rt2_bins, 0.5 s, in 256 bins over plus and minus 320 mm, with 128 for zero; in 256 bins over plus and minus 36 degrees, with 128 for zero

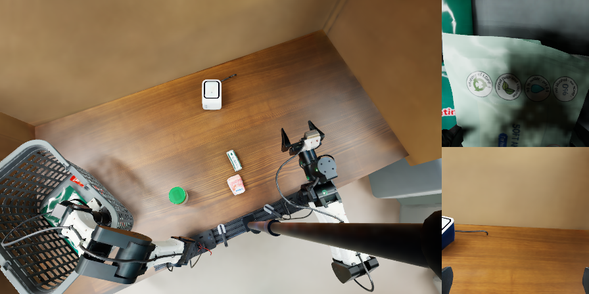R 244 -279 205, 99 -14 2, -14 -98 12, 101. L 199 492 47, -4 3 -100, 46 -88 -5, 65. Camera 52 100 936, 30 -12 -95, -37 -93 0

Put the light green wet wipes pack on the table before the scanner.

0 128 128 128 128 128 128 0 128 128 128 129 126 128 193
